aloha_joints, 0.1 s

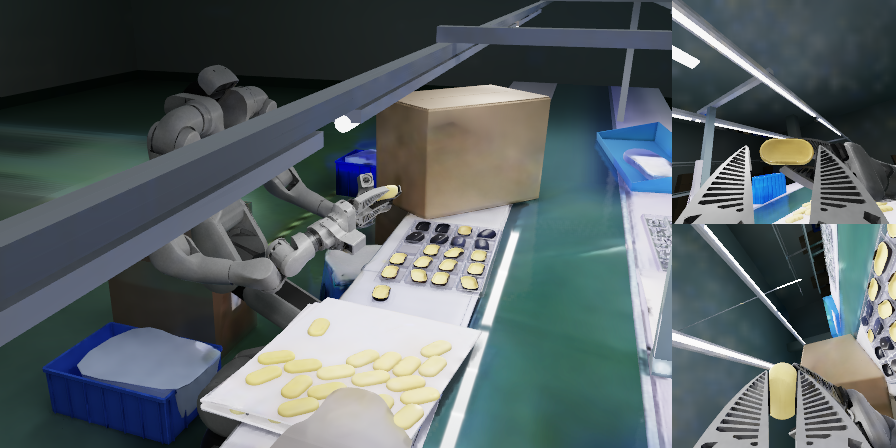R joints -95 -13 3 -103 141 -56 -17, 482 17 245, 50 82 29, -12 39 -91, 35. L joints 93 30 14 -91 -47 -39 -55, 465 64 241, 43 -76 48, -83 -54 -12, 87. Camera 971 -1660 803, -33 88 -34, 94 35 0
[1.631, 0.520, 0.240, -1.591, -0.813, -0.682, -0.964, 0.72, -1.650, -0.219, 0.048, -1.805, 2.464, -0.984, -0.303, 0.29]

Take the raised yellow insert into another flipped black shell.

[1.629, 0.522, 0.240, -1.593, -0.813, -0.680, -0.964, 0.74, -1.645, -0.221, 0.049, -1.802, 2.467, -0.979, -0.309, 0.20]
